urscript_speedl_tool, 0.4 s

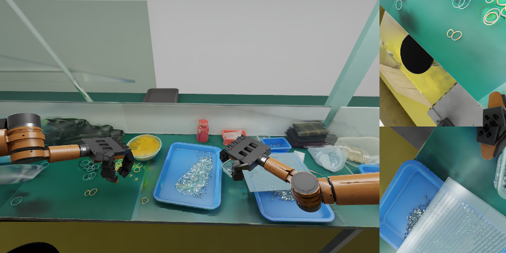R 205 649 549, 4 100 -6, -5 -6 -100, 69, tips -91 -66 155, -125 -149 148, -101 -168 147, -38 -91 42, -19 -109 34. L -296 618 487, -4 92 -40, 8 40 91, 48, tips -96 74 149, -101 123 152, -77 141 150, -38 91 41, -19 109 34. Base. Camera 1553, 0 59 81, 100 0 0

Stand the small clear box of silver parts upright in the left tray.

speedl(in_tool([-0.250, 0.044, 0.016, 0.00, 0.02, -0.41]), a=5) # right
rq_move(144) # right
set_thumb([0.000, 0.000, 0.000]) # right
set_index([0.000, 0.000, 0.000]) # right
set_middle([-0.002, -0.002, 0.000]) # right
set_ring([0.000, 0.000, 0.000]) # right
set_little([0.000, 0.000, 0.000]) # right
speedl(in_tool([0.000, 0.000, 0.000, 0.00, 0.00, 0.00]), a=5) # left
rq_move(175) # left
set_thumb([0.000, 0.000, 0.000]) # left
set_index([0.000, 0.000, 0.000]) # left
set_middle([0.000, 0.000, 0.000]) # left
set_ring([0.000, 0.000, 0.000]) # left
set_little([0.000, 0.000, 0.000]) # left
set_base([-0.001, 0.000, 0.001])
